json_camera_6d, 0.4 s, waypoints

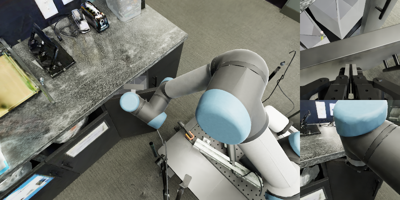R -76 3 1027, 2 -1 100, 100 5 -2, 1. Camera 1231, 0 -45 -89
{"arm": {"position": [-0.076, 0.003, 1.027], "rotation": [0.052, -0.999, -0.015, 0.998, 0.052, -0.018], "gripper": 0.001}}

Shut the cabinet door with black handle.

{"arm": {"position": [-0.058, -0.072, 1.065], "rotation": [-0.318, -0.910, -0.267, 0.909, -0.372, 0.188], "gripper": 0.000}}
